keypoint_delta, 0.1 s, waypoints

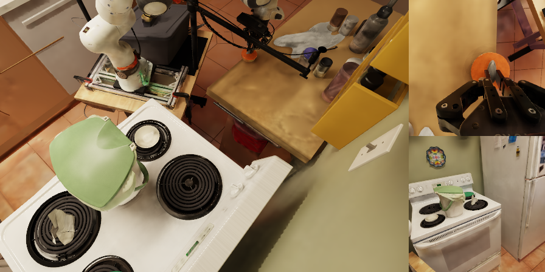R 232 777 867, -12 99 -12, -70 0 71, 17. Camera 826, 1 89 45, 100 -1 0

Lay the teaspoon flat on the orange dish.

R503501501485499513509499489
